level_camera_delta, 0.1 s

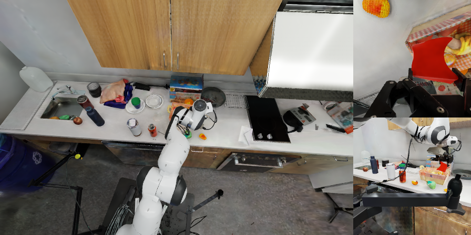R 170 963 624, 10 91 40, -86 -13 50, 70. Camera 1340, 1 85 53, 100 -1 0

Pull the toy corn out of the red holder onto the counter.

R475503528507505511460
